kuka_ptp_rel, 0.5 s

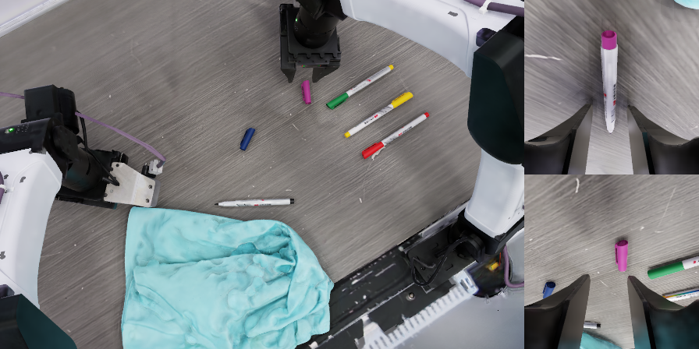R joints 9 116 88 -55 0 38, 374 -222 59, 12 2 -99, -48 -87 -8, 38. L joints -20 128 97 -59 -1 111, 420 186 18, -1 1 -100, -75 66 1, 35. Camera 146 0 759, 16 -10 -98, -53 -85 0

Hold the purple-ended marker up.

R: PTP_REL {A1 -0.17, A2 -0.15, A3 -0.17, A4 0.14, A5 -0.37, A6 -0.10}
R: GRIP(38.5)
L: PTP_REL {A1 0.02, A2 0.03, A3 0.10, A4 -0.09, A5 0.00, A6 -0.01}
L: GRIP(35.5)
